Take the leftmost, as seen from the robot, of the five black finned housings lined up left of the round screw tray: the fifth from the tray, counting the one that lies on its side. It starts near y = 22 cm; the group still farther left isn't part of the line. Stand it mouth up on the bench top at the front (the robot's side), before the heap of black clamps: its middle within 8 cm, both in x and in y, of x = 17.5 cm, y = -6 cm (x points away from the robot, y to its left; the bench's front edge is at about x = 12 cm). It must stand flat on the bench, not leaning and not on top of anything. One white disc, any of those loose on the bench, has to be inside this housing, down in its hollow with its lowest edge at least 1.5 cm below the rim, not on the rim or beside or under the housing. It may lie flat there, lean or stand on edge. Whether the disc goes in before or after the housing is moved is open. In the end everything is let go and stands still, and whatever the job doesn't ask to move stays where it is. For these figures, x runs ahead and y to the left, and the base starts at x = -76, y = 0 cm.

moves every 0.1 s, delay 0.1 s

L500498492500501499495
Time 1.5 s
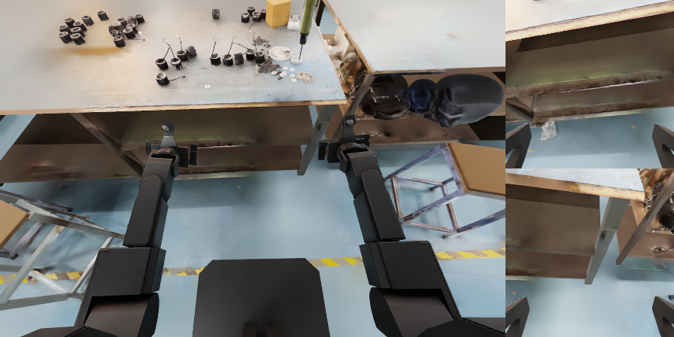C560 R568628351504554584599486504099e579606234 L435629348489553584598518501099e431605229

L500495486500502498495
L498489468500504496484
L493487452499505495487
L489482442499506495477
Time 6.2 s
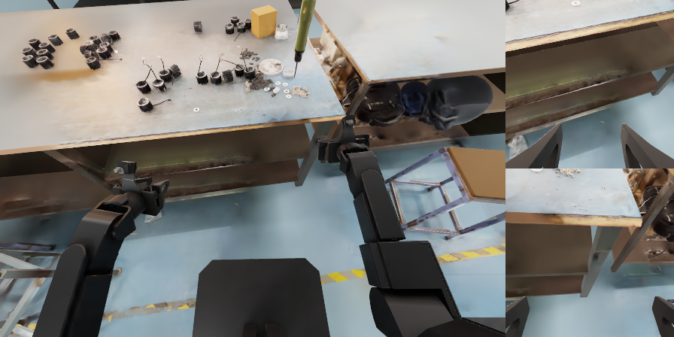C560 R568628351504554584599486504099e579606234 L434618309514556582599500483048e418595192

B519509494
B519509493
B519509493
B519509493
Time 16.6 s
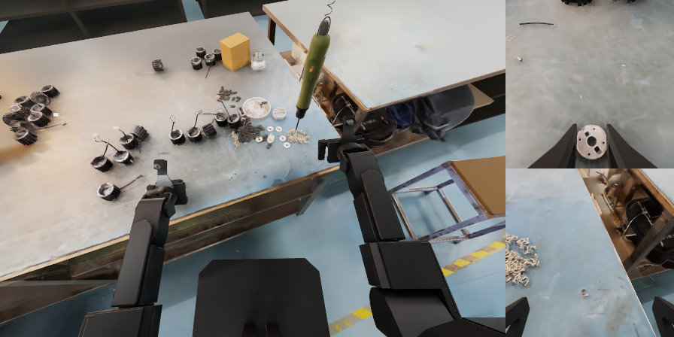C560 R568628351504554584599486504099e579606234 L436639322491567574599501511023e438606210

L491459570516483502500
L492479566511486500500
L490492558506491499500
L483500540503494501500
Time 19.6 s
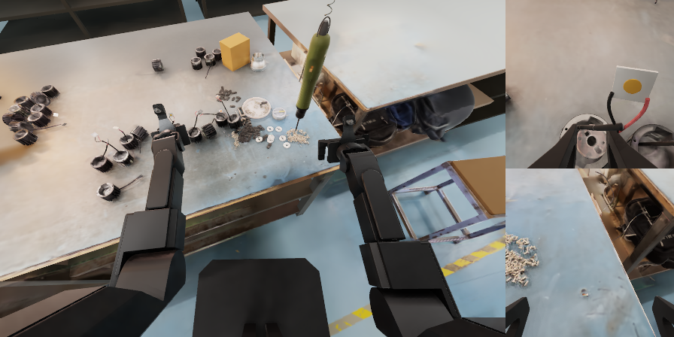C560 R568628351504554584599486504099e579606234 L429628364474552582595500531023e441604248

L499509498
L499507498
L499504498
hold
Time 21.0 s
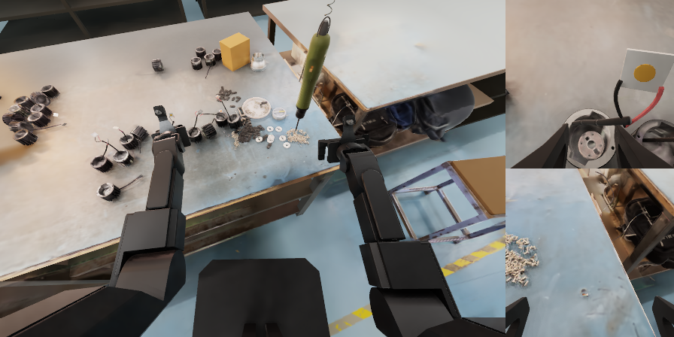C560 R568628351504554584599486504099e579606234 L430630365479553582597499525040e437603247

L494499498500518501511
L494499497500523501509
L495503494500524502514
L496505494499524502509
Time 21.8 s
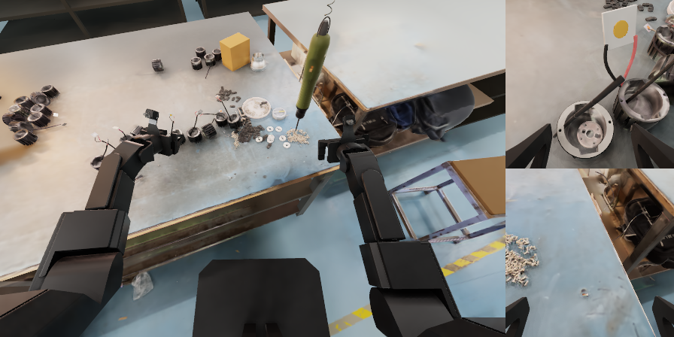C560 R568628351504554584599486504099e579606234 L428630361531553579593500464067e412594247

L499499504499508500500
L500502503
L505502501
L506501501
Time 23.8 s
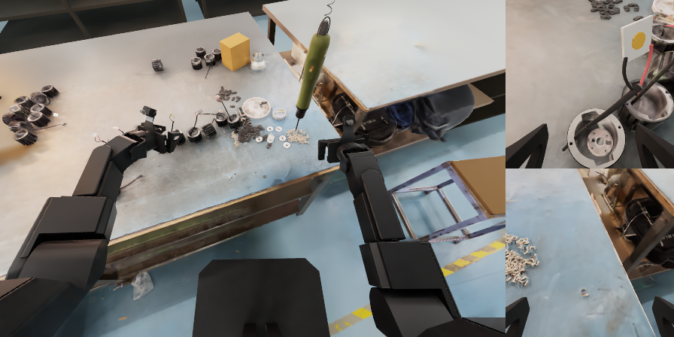C560 R568628351504554584599486504099e579606234 L428631364537552577590501457071e408590252

L503509499
L502505499499500500466
L501504499499500500467
L501504499499500500478
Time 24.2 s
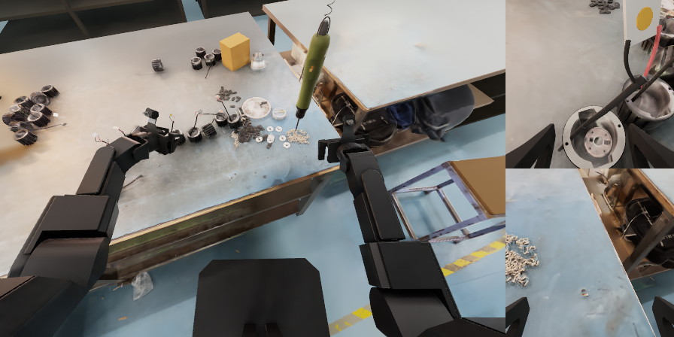C560 R568628351504554584599486504099e579606234 L428632364537552577590500456049e408590253

L501504499499500500489
L501504499499500500489
L500504499499500500489
L499498496
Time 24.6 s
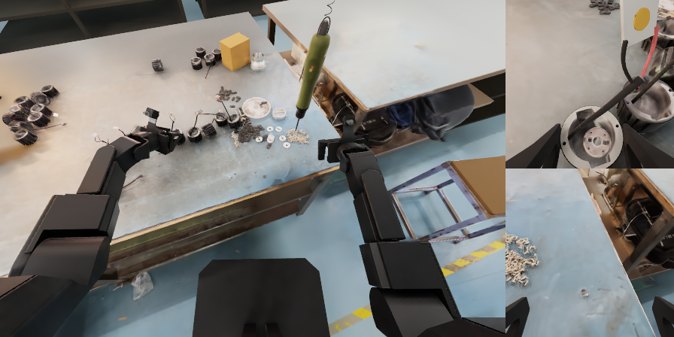C560 R568628351504554584599486504099e579606234 L428632364537552577590500456049e408590253

L499492493
L499484492
L499478492
L498482495503500500490
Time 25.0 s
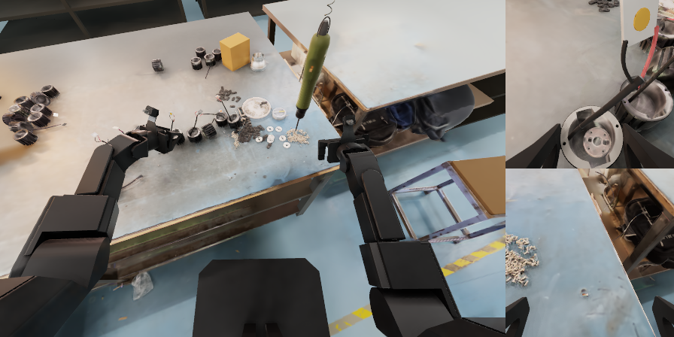C560 R568628351504554584599486504099e579606234 L429630363537555575590499456049e408590252

L498487498503500500490
L498492499
L497493498
L497493498
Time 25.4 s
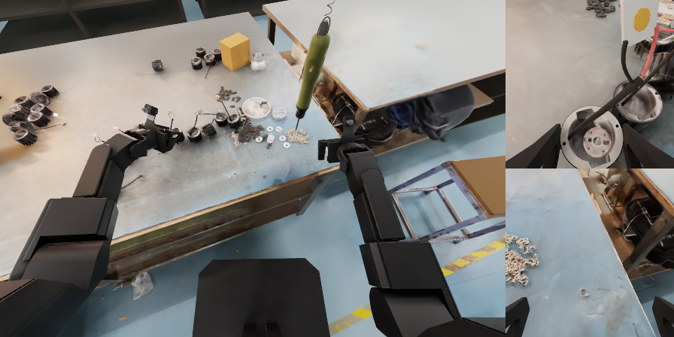C560 R568628351504554584599486504099e579606234 L429629363537554576590500456049e409591251

L497493498
L499495499
L498497499
L497498499
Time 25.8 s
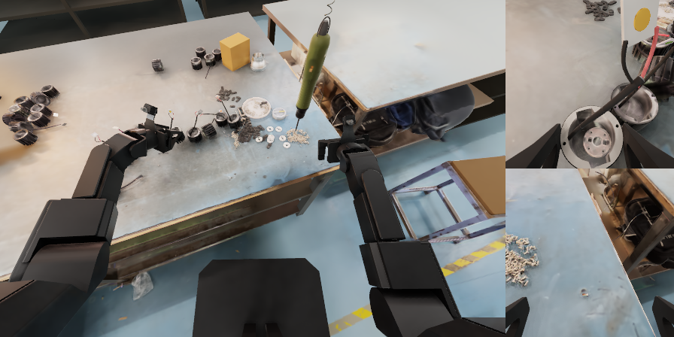C560 R568628351504554584599486504099e579606234 L430627362538553576590500456049e408591250

L497499499
L497499499
hold
hold
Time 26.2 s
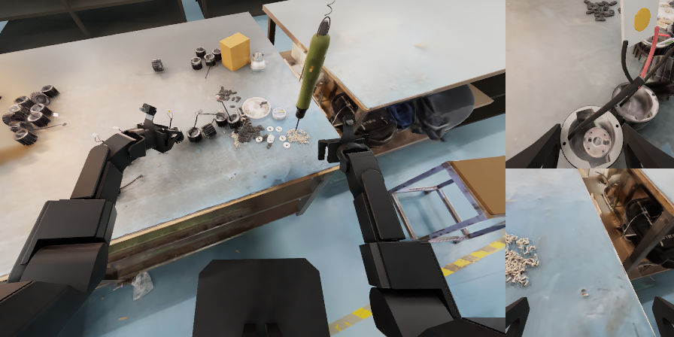C560 R568628351504554584599486504099e579606234 L429627362537553576590500456049e408591250

hold
hold
L504499493
L508498485
L520496467
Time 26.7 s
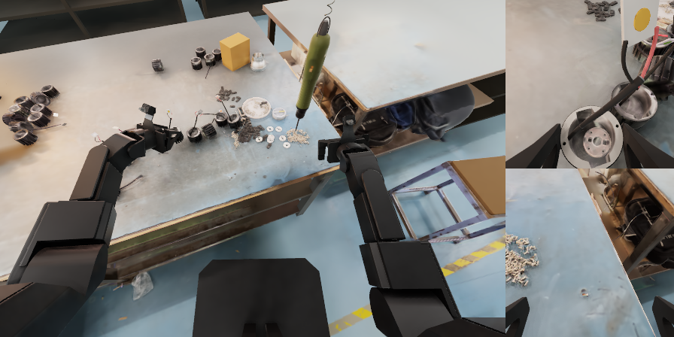C560 R568628351504554584599486504099e579606234 L429627360536553576590500457049e409592245

L530494456
L548492455502502499490
L563491461503503498490
L576490474503503497490
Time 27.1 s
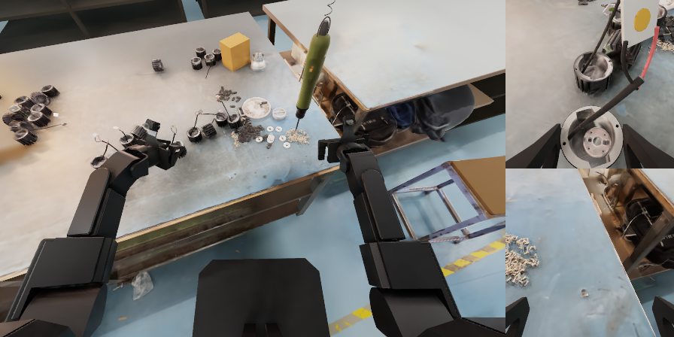C560 R568628351504554584599486504099e579606234 L441626343535555576591501458049e414598231

L577493481502503498490
L580495486502503498490
L579497485501503498490
L578498483501503498490
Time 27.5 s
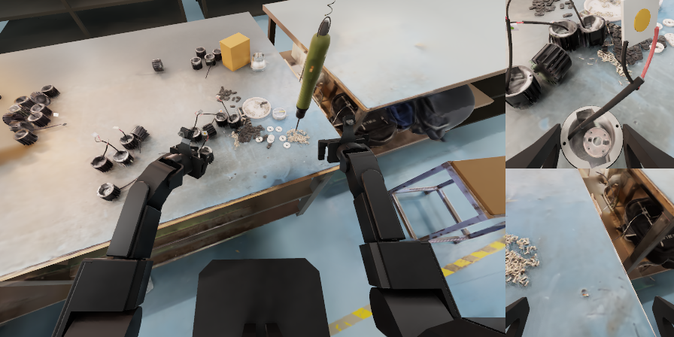C560 R568628351504554584599486504099e579606234 L466626337535554577590502457049e429605226

L577498483501502498490
L574498484500502497490
L571499485500503497490
L557503488
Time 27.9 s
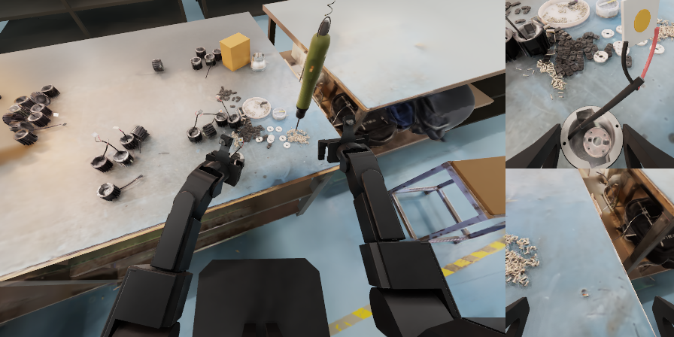C560 R568628351504554584599486504099e579606234 L491626332536553576590502456049e443608223

L546508489
L531517492e509500503
L524525493e501500506
L516524494497503501490
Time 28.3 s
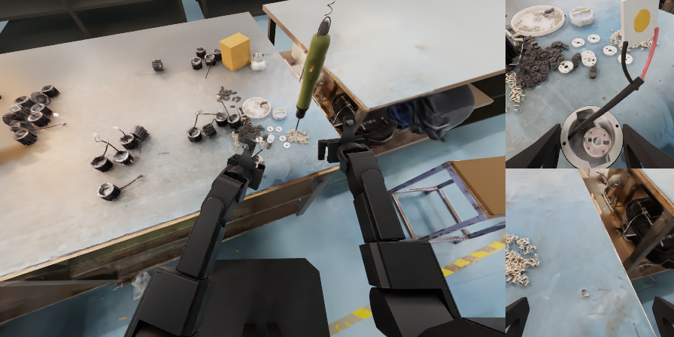C560 R568628351504554584599486504099e579606234 L504628330538551578590500456049e450609223

L506519498498501501490
L502511500
L504508500e496500506
L504506500e496500506
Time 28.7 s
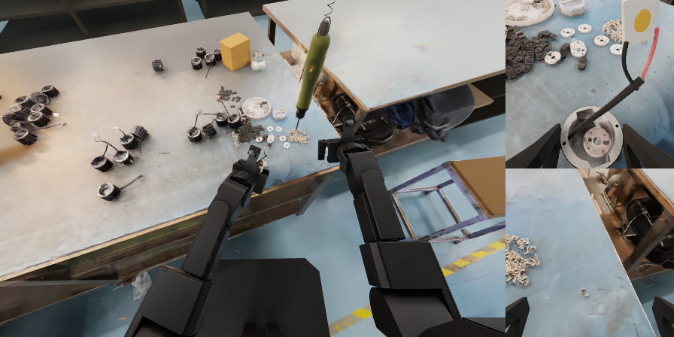C560 R568628351504554584599486504099e579606234 L504632329537551577590499457049e450609223

L505506499499503502490
L504505500
L503505500
L503506499
L502506500
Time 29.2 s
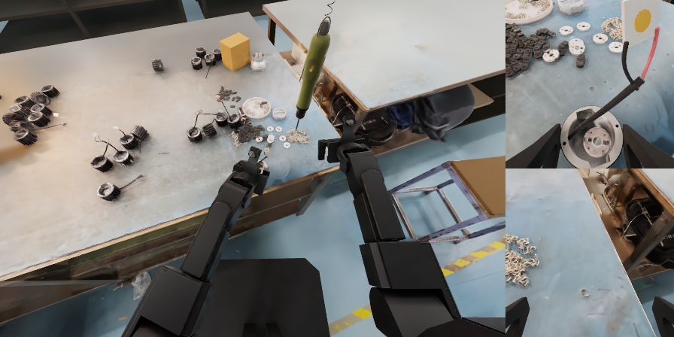C560 R568628351504554584599486504099e579606234 L505632329538552577590500456049e449609224

L501506500
L499506499
L499506498
L499505499
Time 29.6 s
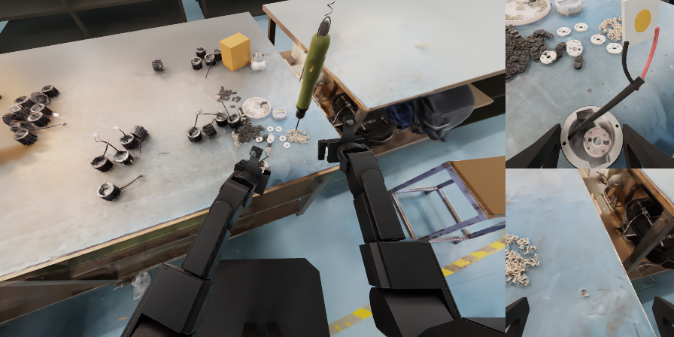C560 R568628351504554584599486504099e579606234 L506632330539552576589500455049e449609225

L499504499
L498504499
L498504499
L498503500
L498503500
L498503499
L498503499
L498502500
L498502500
L498502500
L498503499
L498503499
L498503499
L498502500
L498502500499499500523
L498502500499499500523
L499499500500500500518
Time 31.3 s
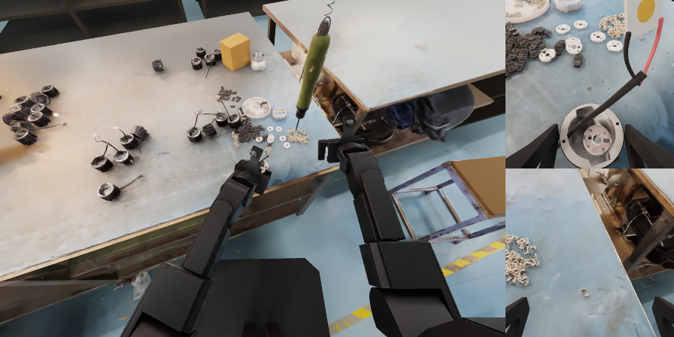C560 R568628351504554584599486504099e579606234 L505636329538555575589500455068e449609225

L501489503503500499500
L502488503503499498500
L501490502
L502491502
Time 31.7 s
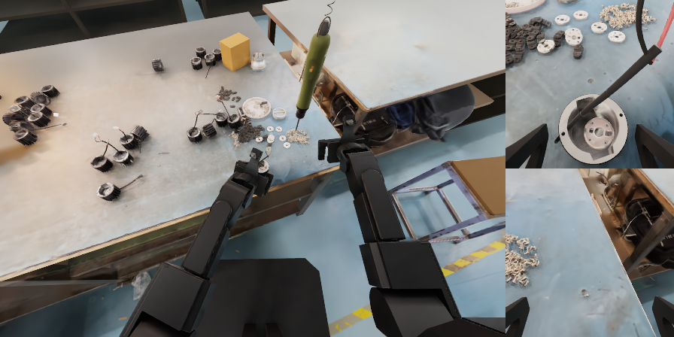C560 R568628351504554584599486504099e579606234 L505635329538554575589500455071e448609225

L499488494
L495485487
L487475472
L479469462
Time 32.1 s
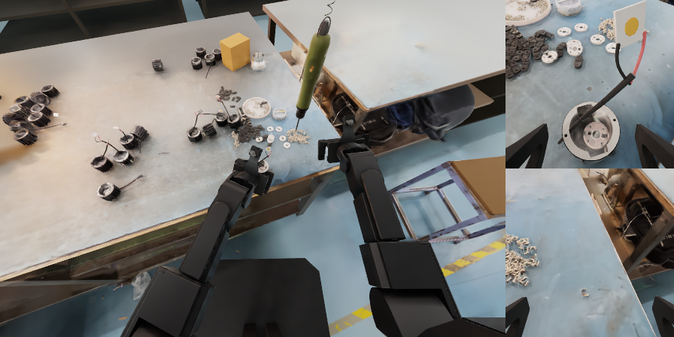C560 R568628351504554584599486504099e579606234 L504629325538553576589500455071e447608221

L480471467e477495470
L486475478e482496480
L494487489
L501495492
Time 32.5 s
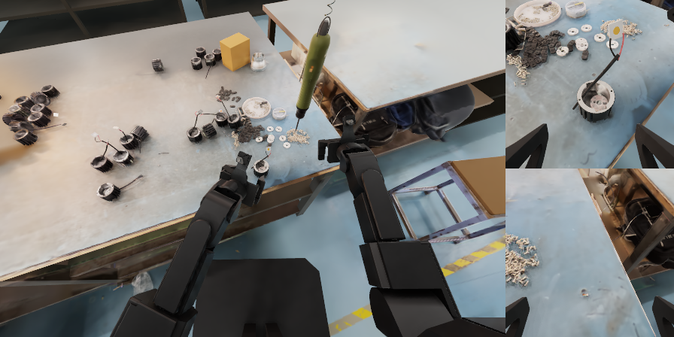C560 R568628351504554584599486504099e579606234 L498620316537552577590501456071e441607213

L502502495
L501502496
L501502496
L501502497
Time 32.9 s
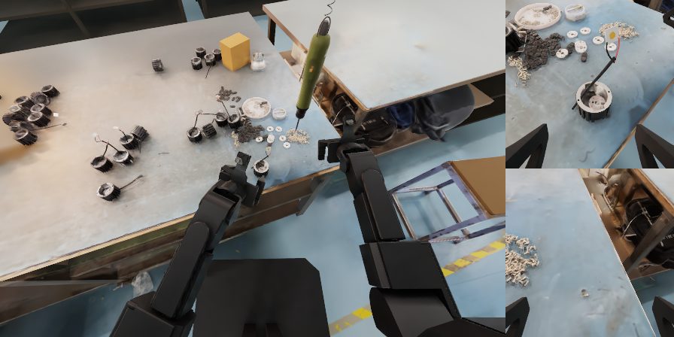C560 R568628351504554584599486504099e579606234 L498620315538552576589500455071e441607212

L500501498
hold
hold
hold
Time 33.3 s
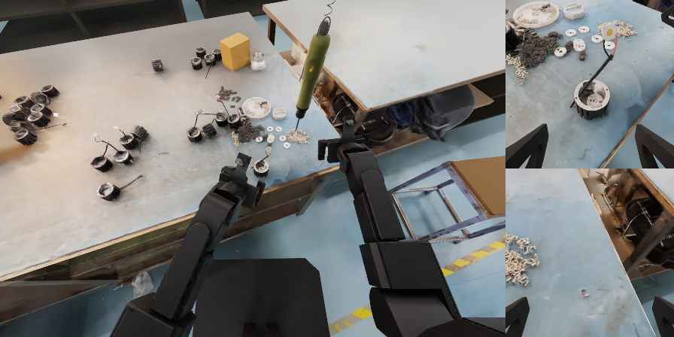C560 R568628351504554584599486504099e579606234 L498620315538552576589500455071e441607212

hold
hold
hold
hold
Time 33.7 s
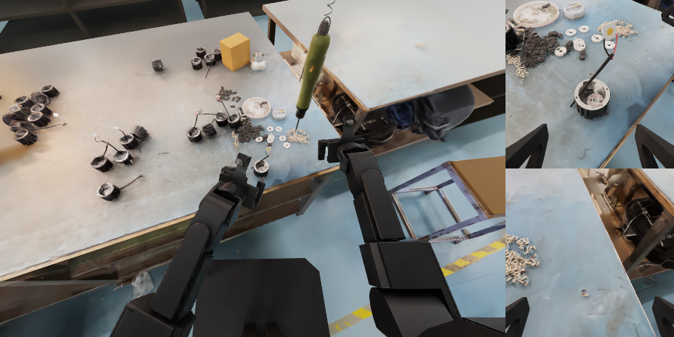C560 R568628351504554584599486504099e579606234 L498620315538552576589500455071e441607212

hold
hold
hold
hold
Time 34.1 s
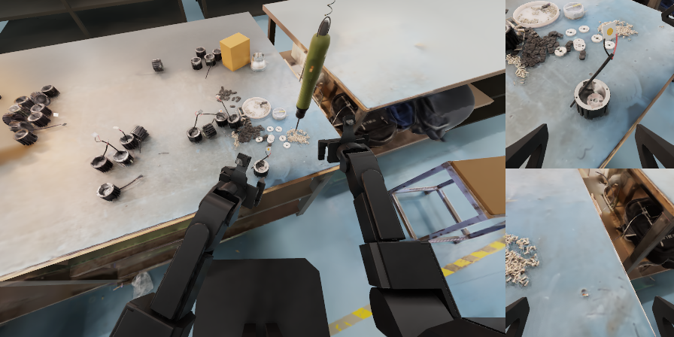C560 R568628351504554584599486504099e579606234 L498620315538552576589500455071e441607212

hold
hold
hold
hold
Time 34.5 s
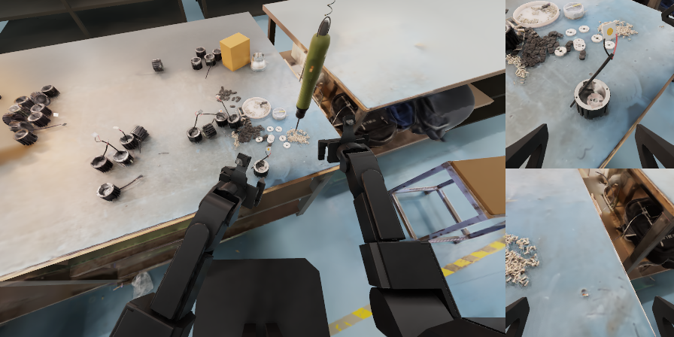C560 R568628351504554584599486504099e579606234 L498620315538552576589500455071e441607212

done
